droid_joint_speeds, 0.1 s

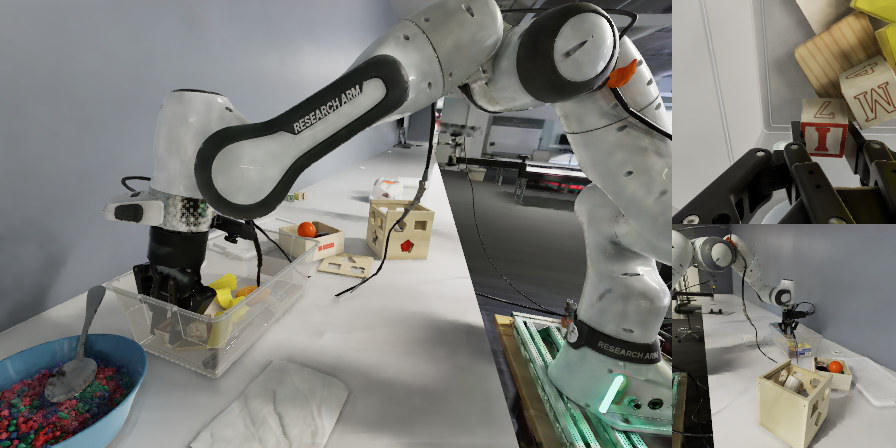R joints 15 37 7 -88 -1 135 -62, 697 271 37, 12 12 -99, -99 13 -11, 32. Camera 365 617 354, 23 -93 -30, -96 -26 8

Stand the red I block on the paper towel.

[-0.10, -0.36, 0.07, -0.12, 0.10, -0.19, -0.12, 1.00]
